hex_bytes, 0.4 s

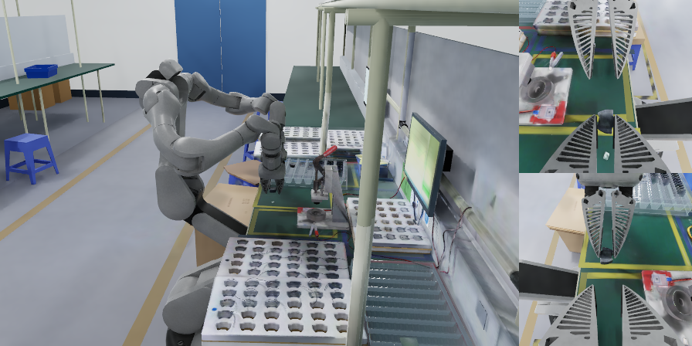R 53 698 1710, 4 85 53, 100 0 -8, 43. L 59 715 1804, -7 85 -53, -99 -1 10, 27. Camera 818, 0 34 94, 100 0 0

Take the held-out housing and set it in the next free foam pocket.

8867FA87A8057FE808A208987EF86080C801806CEE
